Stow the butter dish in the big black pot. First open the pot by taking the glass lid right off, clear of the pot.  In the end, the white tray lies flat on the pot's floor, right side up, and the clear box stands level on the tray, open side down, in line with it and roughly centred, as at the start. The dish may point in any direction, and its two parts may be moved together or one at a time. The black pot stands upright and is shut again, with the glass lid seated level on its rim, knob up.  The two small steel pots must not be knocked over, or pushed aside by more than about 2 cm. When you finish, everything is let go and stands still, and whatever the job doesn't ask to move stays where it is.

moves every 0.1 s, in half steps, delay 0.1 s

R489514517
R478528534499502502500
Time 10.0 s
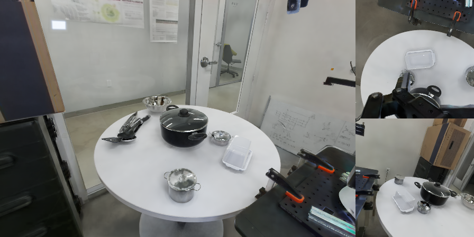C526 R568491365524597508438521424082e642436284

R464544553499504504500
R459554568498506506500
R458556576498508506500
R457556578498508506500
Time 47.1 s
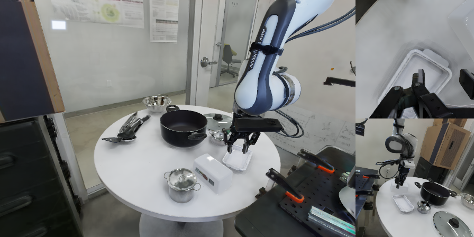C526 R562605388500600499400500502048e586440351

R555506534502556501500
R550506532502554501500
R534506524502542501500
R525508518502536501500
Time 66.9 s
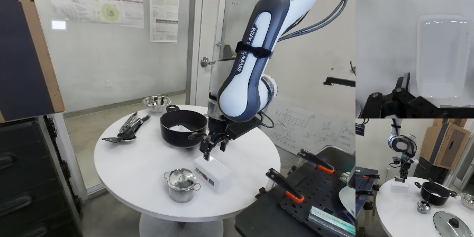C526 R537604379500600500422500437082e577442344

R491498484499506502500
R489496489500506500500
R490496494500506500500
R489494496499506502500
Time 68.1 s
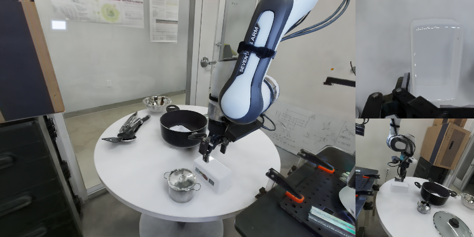C526 R536604376499600500420499440082e578442343

hold
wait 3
R499522502
R499540504
R498542506
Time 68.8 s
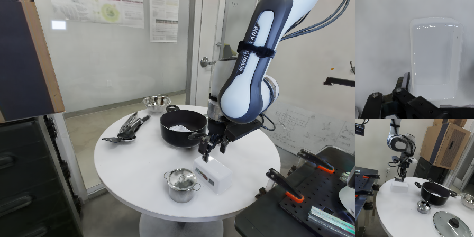C526 R536604376499600500420499440082e577442343

R497550507
R497552507
R497544507
R498542506
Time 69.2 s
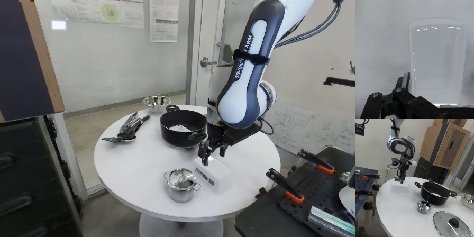C526 R536609376500600499420499440082e575445346

R497540507
R497534507
R497534507
R498534506
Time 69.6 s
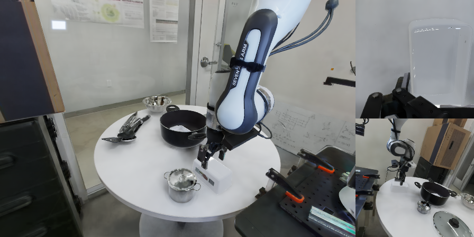C526 R536612376500600499420499440082e572448348

R498530506
R500530504
R500528504
R500524504
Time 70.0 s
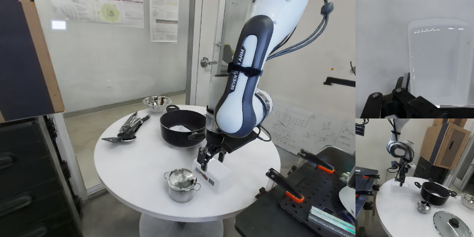C526 R536615376500600499420499440082e571450349

R500520506
R500516506
R500514506
R500514506
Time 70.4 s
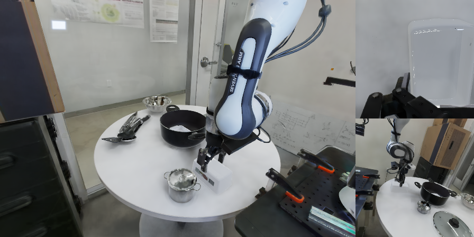C526 R536616376500600499420499440082e570451350

R500514504
R500512504
R501510503
R501506503
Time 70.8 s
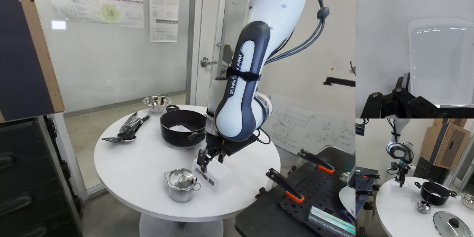C526 R536617377500600499420499440082e569452350

hold
hold
hold
hold
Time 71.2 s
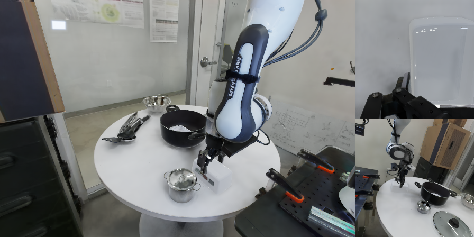C526 R536618377500600500420499439082e569453351

hold
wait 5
R501496498501500498460
R501496498501500498460
R501496498501500498460
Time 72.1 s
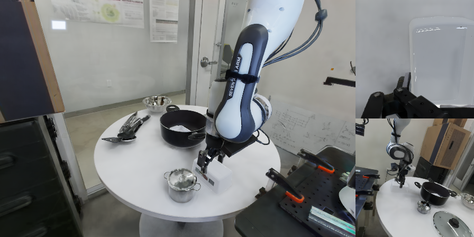C526 R536618377500600500420499440079e569453351

R501496498501500498460
R503496499501500498460
R502498501
R504498501
